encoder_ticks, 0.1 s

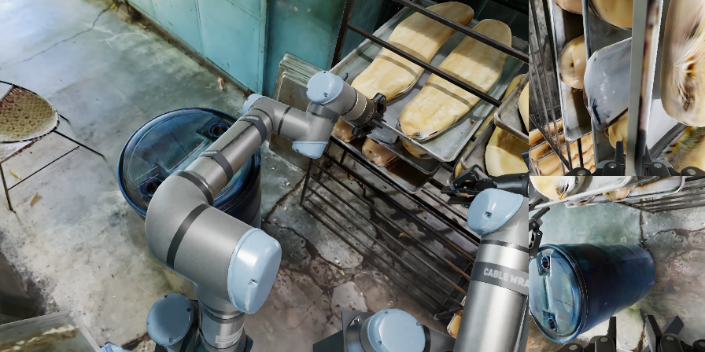R joints -109 -55 -109 -92 122 24, 272 -361 422, 37 43 -82, -52 -63 -57, 30. L joints -114 -106 -90 -35 61 -79, 547 -260 343, 30 -67 -68, 57 -44 69, 16. Camera -97 45 1063, 52 2 -85, 6 -100 1
803,1425,805,1003,3439,2324,30,748,843,1024,1647,2738,1148,16

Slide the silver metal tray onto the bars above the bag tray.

803,1425,805,1003,3439,2324,30,747,826,1054,1630,2739,1156,0
